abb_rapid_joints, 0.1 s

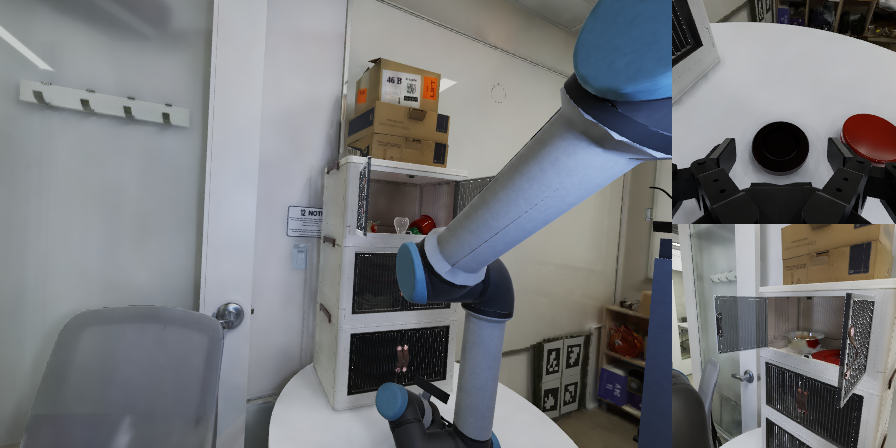R joints -188 36 50 -207 -141 53, 515 -128 53, 21 -81 -54, -97 -25 1, 80. Camera -68 461 628, 94 -35 -3, -35 -94 6
MoveAbsJ [-187.8,36.3,50.2,-206.8,-141.0,52.9], vmax, fine, tool0;
g_MoveTo 79.8;

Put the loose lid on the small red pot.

MoveAbsJ [-189.0,38.8,45.6,-205.9,-140.4,51.4], vmax, fine, tool0;
g_MoveTo 79.7;
